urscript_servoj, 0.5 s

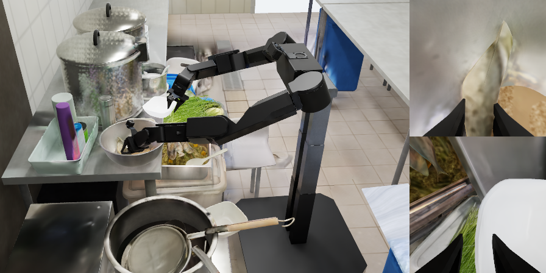R joints -44 48 48 -83 -37 33 65, 507 -318 50, 39 1 -92, 80 -49 34, 34. L joints 65 3 -57 21 21 -15 -26, 726 15 44, 69 -26 -67, -63 -67 -39, 28. Camera 553 1565 1164, -9 -82 -56, -99 11 0
servoj([-0.7725, 0.8308, 0.8352, -1.4458, -0.6529, 0.5735, 1.1383]) # right
rq_move(169) # right
servoj([1.1286, 0.0500, -0.9878, 0.3619, 0.3700, -0.2618, -0.4567]) # left
rq_move(183) # left

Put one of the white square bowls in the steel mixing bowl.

servoj([-0.7676, 0.8308, 0.8352, -1.4443, -0.6510, 0.5742, 1.1382]) # right
rq_move(175) # right
servoj([1.1279, 0.0489, -0.9878, 0.3631, 0.3700, -0.2618, -0.4567]) # left
rq_move(192) # left
